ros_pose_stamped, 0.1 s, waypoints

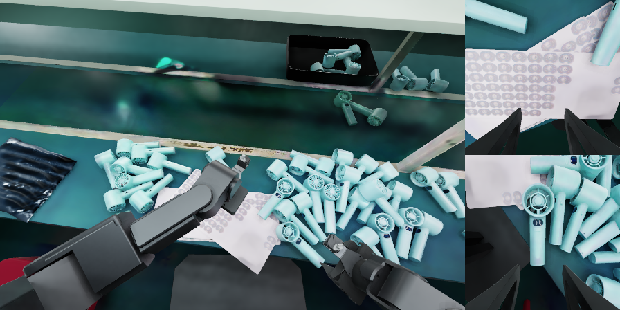R 253 -211 119, 38 26 -89, 73 -67 12, 47. L 397 43 110, 5 -5 -100, -55 -84 2, 49. Base. Camera 217 26 674, 50 0 -87, 0 -100 0
right_pose: {position: {x: 0.2534, y: -0.2110, z: 0.1186}, orientation: {x: -0.883, y: -0.404, z: -0.235, w: 0.039}}
right_gripper: {position: 0.0470}
left_pose: {position: {x: 0.3970, y: 0.0427, z: 0.1096}, orientation: {x: 0.958, y: -0.285, z: 0.030, w: 0.017}}
left_gripper: {position: 0.0486}
base: {forward: 0.0000, left: 0.0000, turn_left: 0.000}

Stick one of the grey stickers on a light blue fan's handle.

right_pose: {position: {x: 0.2591, y: -0.2059, z: 0.1054}, orientation: {x: -0.884, y: -0.402, z: -0.235, w: 0.040}}
right_gripper: {position: 0.0481}
left_pose: {position: {x: 0.3777, y: 0.0165, z: 0.0992}, orientation: {x: 0.953, y: -0.302, z: 0.008, w: 0.009}}
left_gripper: {position: 0.0445}
base: {forward: -0.0001, left: 0.0000, turn_left: 0.001}
